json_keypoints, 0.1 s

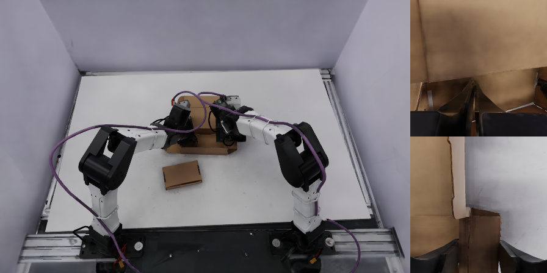R 380 -97 42, 48 -7 -87, -4 -100 6, 46. L 396 42 20, 56 -35 -76, -4 -92 39, 0. Camera -176 -4 969, 52 0 -85, -2 -100 -1
{"right": {"points": [322.2, -88.1, 146.7, 381.1, -63.9, 39.7, 378.1, -130.1, 43.7]}, "left": {"points": [329.2, 83.2, 110.4, 395.6, 32.6, 23.6, 396.3, 51.0, 15.7]}}

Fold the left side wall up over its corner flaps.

{"right": {"points": [320.6, -93.4, 146.2, 379.9, -57.3, 40.4, 376.5, -136.9, 41.4]}, "left": {"points": [329.2, 83.2, 110.4, 395.6, 32.5, 23.6, 396.3, 50.9, 15.7]}}
